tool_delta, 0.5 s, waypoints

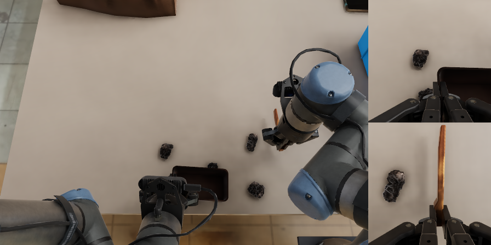R 241 805 293, -1 100 0, 100 1 7, 9. L -30 779 196, 9 71 70, 100 -6 -6, 3. Camera 854, 0 92 40, 100 0 0

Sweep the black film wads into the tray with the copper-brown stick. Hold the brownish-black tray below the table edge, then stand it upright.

R432495502499500445491 L401571443504501496497
